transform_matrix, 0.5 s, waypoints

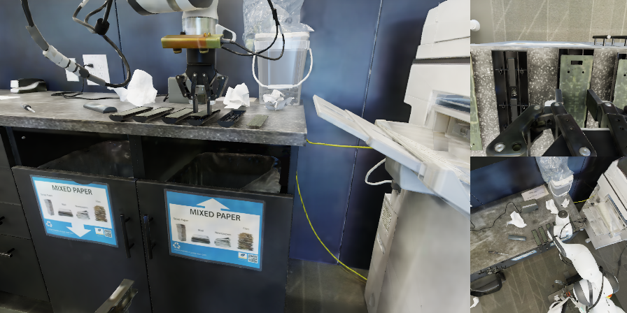R 710 -32 32, -4 0 -100, 1 100 0, 36. Camera 26 -262 149, 92 19 -33, 20 -98 1
matrix: -0.999 0.010 -0.043 0.710 0.010 1.000 0.000 -0.032 0.043 0.000 -0.999 0.032; gripper: 0.036

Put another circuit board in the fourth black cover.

matrix: -0.999 0.011 -0.037 0.712 0.011 1.000 0.004 -0.031 0.037 0.003 -0.999 0.030; gripper: 0.000
